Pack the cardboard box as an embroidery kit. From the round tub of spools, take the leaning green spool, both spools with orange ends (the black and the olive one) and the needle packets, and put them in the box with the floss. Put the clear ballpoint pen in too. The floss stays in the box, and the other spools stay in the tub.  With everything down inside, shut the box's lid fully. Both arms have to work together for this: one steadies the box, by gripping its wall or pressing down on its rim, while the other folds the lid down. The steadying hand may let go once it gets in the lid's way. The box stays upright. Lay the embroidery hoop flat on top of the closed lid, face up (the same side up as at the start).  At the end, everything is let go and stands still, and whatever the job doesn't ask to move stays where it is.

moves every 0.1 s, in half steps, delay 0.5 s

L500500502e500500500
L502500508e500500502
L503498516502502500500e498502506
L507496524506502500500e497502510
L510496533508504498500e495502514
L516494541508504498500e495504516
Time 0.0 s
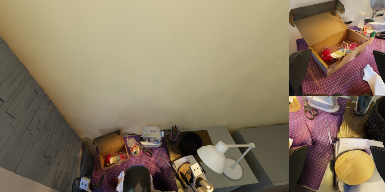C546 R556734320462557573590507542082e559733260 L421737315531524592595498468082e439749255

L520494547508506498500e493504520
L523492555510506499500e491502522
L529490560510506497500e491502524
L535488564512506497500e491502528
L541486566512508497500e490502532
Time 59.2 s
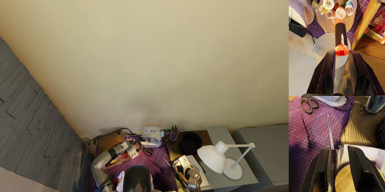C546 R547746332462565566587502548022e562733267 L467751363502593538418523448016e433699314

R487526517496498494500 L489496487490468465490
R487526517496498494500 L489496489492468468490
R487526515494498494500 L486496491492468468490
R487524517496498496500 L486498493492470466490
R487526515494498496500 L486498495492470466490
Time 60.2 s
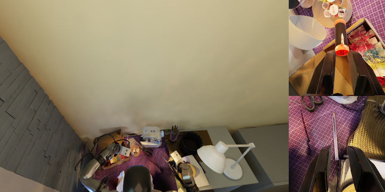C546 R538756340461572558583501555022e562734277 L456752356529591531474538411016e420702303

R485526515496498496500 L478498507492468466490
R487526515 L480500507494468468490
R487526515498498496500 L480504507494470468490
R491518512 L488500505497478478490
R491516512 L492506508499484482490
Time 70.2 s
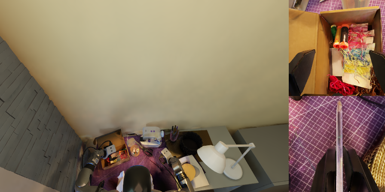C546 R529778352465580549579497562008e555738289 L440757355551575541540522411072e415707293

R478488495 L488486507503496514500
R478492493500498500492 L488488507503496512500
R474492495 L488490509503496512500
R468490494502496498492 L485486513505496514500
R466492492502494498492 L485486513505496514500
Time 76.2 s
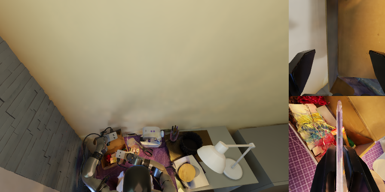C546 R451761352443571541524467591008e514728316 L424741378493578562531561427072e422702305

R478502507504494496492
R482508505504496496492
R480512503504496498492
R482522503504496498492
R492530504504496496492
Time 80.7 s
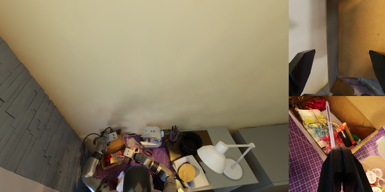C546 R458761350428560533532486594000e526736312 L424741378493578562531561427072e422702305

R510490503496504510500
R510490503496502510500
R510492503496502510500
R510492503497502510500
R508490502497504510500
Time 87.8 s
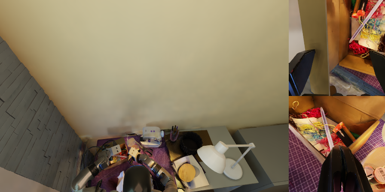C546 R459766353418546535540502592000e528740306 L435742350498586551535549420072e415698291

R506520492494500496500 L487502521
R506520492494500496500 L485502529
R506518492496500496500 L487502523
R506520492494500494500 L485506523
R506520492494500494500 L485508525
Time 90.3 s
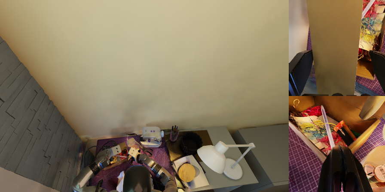C546 R460766352419549534540502592000e528740306 L435748350500589545536542417072e415699293

R520478509506498506500 L508522470490498497500
R510476508506498506500 L505520474490500497500
R510476504506494506520 L505522476490500496500
R514478499504492506520 L505524476490498496500
R520478499506492504513 L508528470488498495500
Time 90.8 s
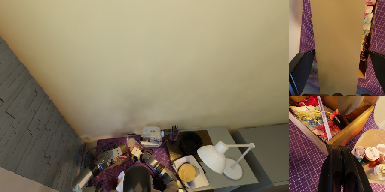C546 R466767352422553533541504591000e532740306 L436750346502591541537538415072e415699292

R510476499506494506500 L507520478490500497500
R508476496506492506500 L505524480490500497500
R510478491504488504500 L505530480488500497500
R515480489504486504500 L507536476486500495500
R511480487504486504500 L507534478488500495500
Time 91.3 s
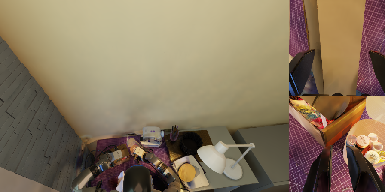C546 R472767352422554531538504592018e537739306 L438753342504593536538532413072e415700291

R511482483504484504500 L503534480488498495500
R509482480506484502500 L503538484486500495500
R511484479506482502500 L503540484486500495500
R507484480504484502500 L503536486488500495500
R507484482504484502500 L501534490488500497500
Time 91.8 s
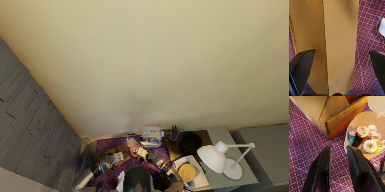C546 R476766349420555525532504595019e541738305 L440758338506595530538526411072e415701292

R507484480504484502500 L498534492488500497500
R511484479504482502500 L496524492492500498500
R509484478504482502500 L496514492
R509484478504482502500e512498491 L498496494
R509486476504482502500e512498491 L496484494
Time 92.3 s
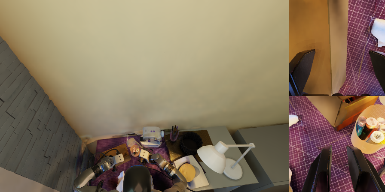C546 R480766345419557516522503597019e546736304 L441765336510597523539517410072e415704293

R513484483506484500500 L496474494
R513482487508484502500 L496474492
R513486485506484502500 L493476490
R513488481506484500500 L487478489
R513488479506482500500 L482476491
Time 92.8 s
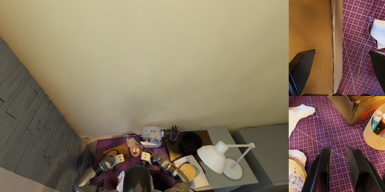C546 R484766338419559505510506599019e549735303 L441767336511597520539514409072e415705294

R513488477504482500500 L480476493
R507488484504486502500 L486482493
R509490484504486500500 L484486493
R511490483506484500500 L480486491
R517492479506482500500 L474482493
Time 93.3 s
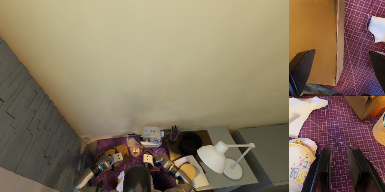C546 R488766334420560497500505600019e553734301 L439760336511597520540514409072e415702292

R513492481504482500500 L478486493
R509496486504486502500 L474488493
R504500490504490502500 L470490490
R504504494506492502500 L468490490
R506506496504492500500 L470490492
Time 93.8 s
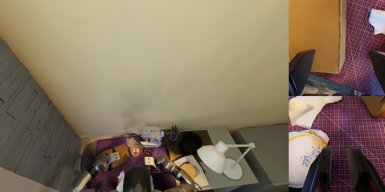C546 R491766329423562488489505599019e555732300 L435755335511597520539514409072e414699288

R506504498504494500500 L470490492
R506504498504494500500 L472492493
R504500500504496502500 L480496493
R504498502 L482498493
R502494504 L480498493
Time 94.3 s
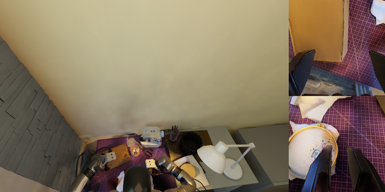C546 R493767325425563482481505598019e556731299 L430752334512597520539514409072e413698284

R502494506 L478496493
R500494506 L480496493
R500492506 L482498491
R500494506 L482498493
R500494504 L484498493
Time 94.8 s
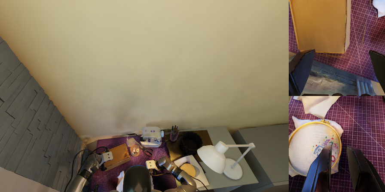C546 R494769324426564480478505597019e557732298 L426749333512597520539514409072e413697281

R500494504 L484500493
R500496504 L486500493
L488500493
L488500493
L488500493
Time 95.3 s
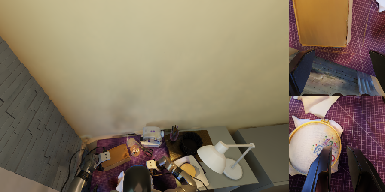C546 R494769324425564480478504597019e557731298 L422748333512597520539514409072e413696279

L488500493
L488500493
L488500493
L488500495
L488500495
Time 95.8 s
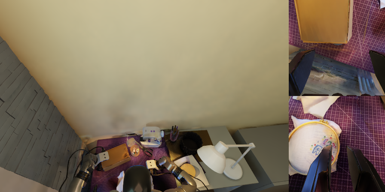C546 R494769325425564481478503597019e557731298 L421747332512597520539514409072e413696278

L488500495
L488500493
L488500493
L492502494
L494502496
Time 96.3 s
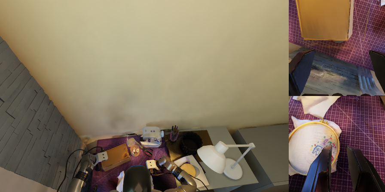C546 R494768325425563481478503597019e557731298 L419746332512597520539514409072e413696278

L496502496
L496504496
L496504496
L496504496
hold
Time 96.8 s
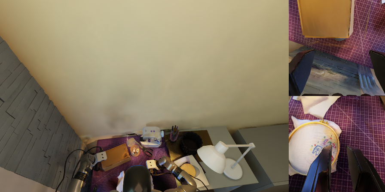C546 R494768325425563481478503597019e557731298 L418746332512597520538514409072e413696277

hold
hold
hold
R494510498500496500500
R488518497500494500500
R486526495500492498500
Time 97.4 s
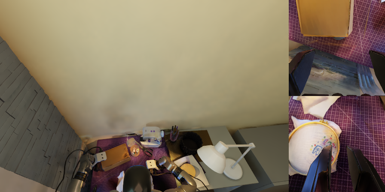C546 R494768325425563481478503597019e557731299 L417746331511597519539513409072e413696277

R488528493500492498500
R490524494500492498500
R492522496500492498500
R494518496500494498500
R496518496
R498518494
R498516494
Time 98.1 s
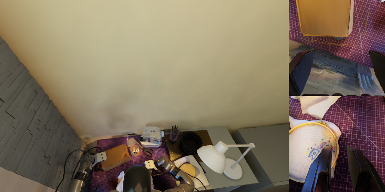C546 R492772325425563478474503597019e554733300 L417746331511597519539513409072e413696277

R498516496
R500516494
R500516494
R500514494
R500510494
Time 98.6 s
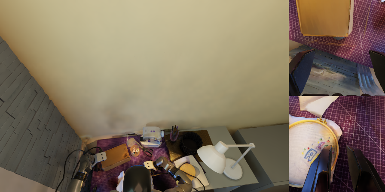C546 R490775325426563476472503596019e552735301 L417746331511597519539513409072e413696277

R500508494
R500506494500498498481
R500506494500498498481
R500506494500498498494
R500504496
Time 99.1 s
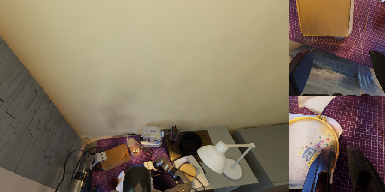C546 R490776324426563476471503596019e551735300 L417746331511597519539513409072e413696277

R500504496
R500502496
R500490496
R502478498
R502474500
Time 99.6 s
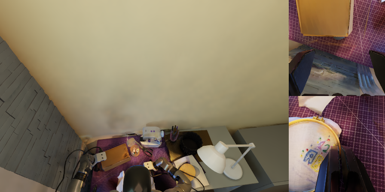C546 R490777324426563476471503596003e551735300 L417746331511597519539513409072e413696277

R498478504
R498484508
R500488508
R500488508
R500490508
R500490508
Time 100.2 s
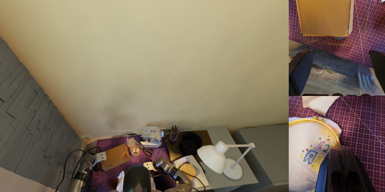C546 R490775323428564475470504595003e552735300 L417746331511597519539513409072e413696277

R500492506
R498494504
hold
hold
hold
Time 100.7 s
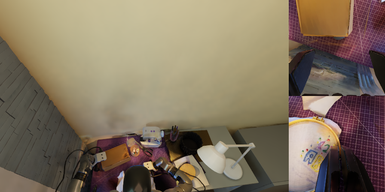C546 R490775323427564475471504596003e552734300 L417746331511597519539513409072e413696277

hold
R500488500
R500476500
R500468500
R498468502
R498468502
R500468500
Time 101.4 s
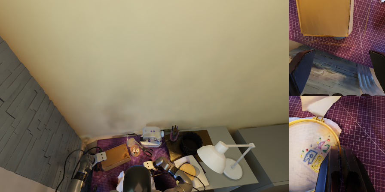C546 R490773324427564476471503596003e552734301 L417746331511597519539513409072e413696277

R500476500
R496476504498506500498
R492476510498510500498
R489472513500512500498
R494480510500508500498
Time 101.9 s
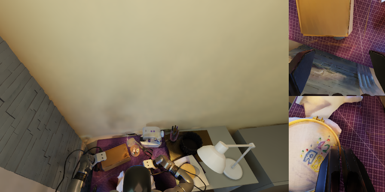C546 R490767324427564476470503595003e554732302 L417746331511597519539513409072e413696277

R489484513500510500498
R485486517500514498498
R481484521500518498498
R479482521500518500498
R485488515500514500498
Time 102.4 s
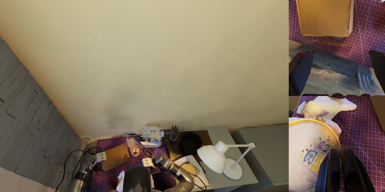C546 R488761325426563478474504597003e554730303 L417746331511597519539513409072e413696277

R485488517500514500498
R481488519500516500498
R477486523500518500498
R479486523500520500498
R479486525500520498498
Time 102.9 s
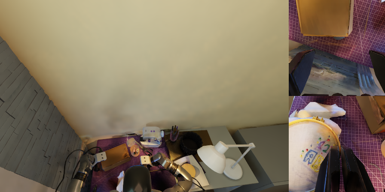C546 R485757328424564485484504599003e552730306 L417746331511597519539513409072e413696277

R485490517500514498498
R485494519500514498498
R483494521500518500498
R477492525500520500498
R479494527500522498498
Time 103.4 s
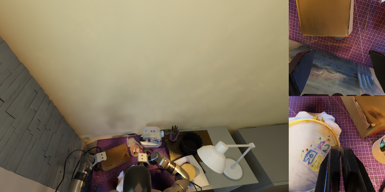C546 R480754332423563494495504600003e548731308 L417746331511597519539513409072e413696277

R481494527500520498498
R483498529500522498498
R481500529500522498498
R479502529500522498498
R480502531500522498498
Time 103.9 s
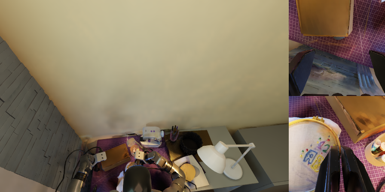C546 R475752336423563503507504600003e543732310 L417746331511597519539513409072e413696277

R483502527500520498498
R483504529502522496498
R481504529502522496498
R479504529502522496498
R480504531502522496498
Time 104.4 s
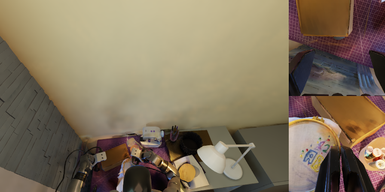C546 R469751340424563513520505598003e535733312 L417746331511597519539513409072e413696277

R483504527502520496498
R483506527502520498498
R481504527502520498498
R479504529502522496498
R479502529502522496498
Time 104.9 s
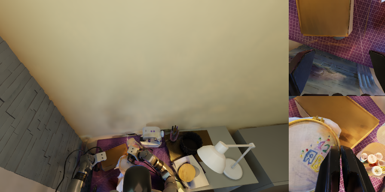C546 R464751345427564524534505594003e527734312 L417746331511597519539513409072e413696277

R483506525500520496498
R483506525502518496498
R479504525502518496498
R475502525502520498498
R477502525502520496498
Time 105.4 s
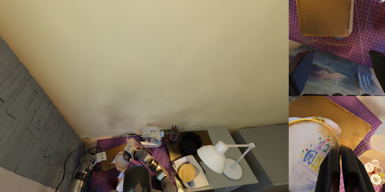C546 R459751350431563534548504588003e519734312 L417746331511597519539513409072e413696277

R481502523504518496498
R481504523504516496498
R479506521504516496498
R479504519504514496498
R483504515504512496498
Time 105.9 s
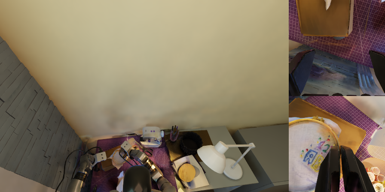C546 R454751355436564542559505581003e512733311 L417746331511597519539513409072e413696277

R487508511504510496498
R488512507504506498498
R488512505504504498498
R488508503504502496498
R490508501504500496498
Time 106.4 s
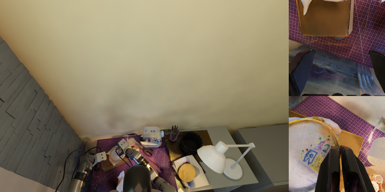C546 R450752360443565551570505571003e504730310 L417746331511597519539513409072e413696277

R492506500506498496498
R492506500506498498498
R492508498506498496498
R492510496504498496498
R492508494504496496498
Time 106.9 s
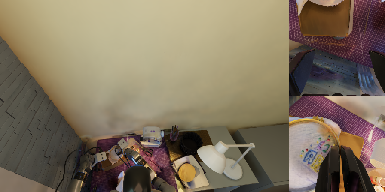C546 R449755362446565554574505567003e502729309 L417746331511597519539513409072e413696277

R492506494504496496498
R492504496506496496498
R494506496506496496498
R494506496504496496498
R492506496504496494498
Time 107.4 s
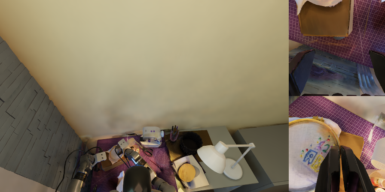C546 R448757363447565555575506566003e502729309 L417746331511597519539513409072e413696277

R494506498504496494498
R492504498506496496498
R492502498506496496498
R492504496506496496498
R492506494506496496498
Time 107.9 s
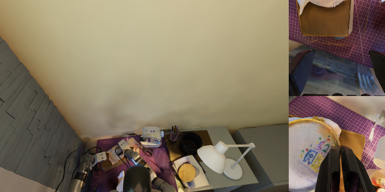C546 R449759362447565555575506566003e502730308 L417746331511597519539513409072e413696277

R492502496506496496498
R492500496504496496498
R492500494504496496498
R492500494504496496498
R492500494504496496498
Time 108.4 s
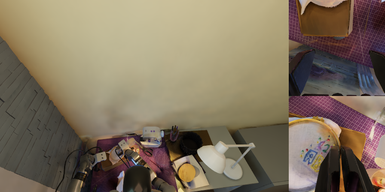C546 R449761363447565555575506565003e502730308 L417746331511597519539513409072e413696277

R494500494502496496498
R496500496
hold
hold
hold
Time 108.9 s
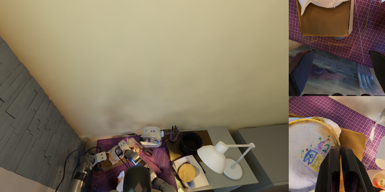C546 R448761363447564556575504566003e502730308 L417746331511597519539513409072e413696277

hold
R500500500500500500514
R500500500500500500514
R500500500500500500510
hold
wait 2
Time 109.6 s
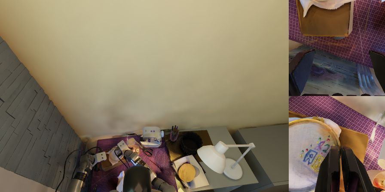C546 R448761362448565555574503567005e502730308 L417746331511597519539513409072e413696277

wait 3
R502488500
R502476498
R504464496
R504460498
R508462496
R510466495
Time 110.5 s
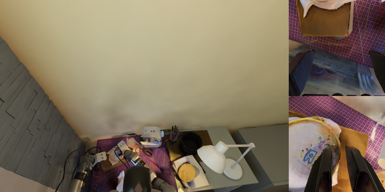C546 R448761362448565555574503567016e502730308 L417746331511597519539513409072e413696277

R512466493
R512476495
R512478493
R514476491
R515472489
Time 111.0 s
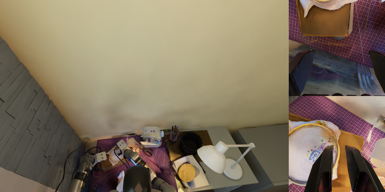C546 R448755361448565555574501568016e502729308 L417746331511597519539513409072e413696277

R515470489
R513472487
R510476491
R506484494
R504492498
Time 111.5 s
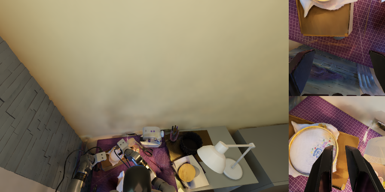C546 R450748359448565556574501568016e502729308 L417746331511597519539513409072e413696277

R502496500
hold
hold
hold
hold
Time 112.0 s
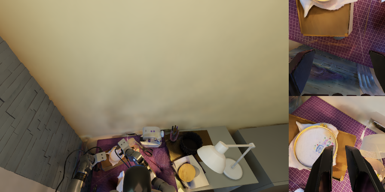C546 R453744357448565555574501568016e501729308 L417746331511597519539513409072e413696277

hold
hold
hold
hold
hold
hold
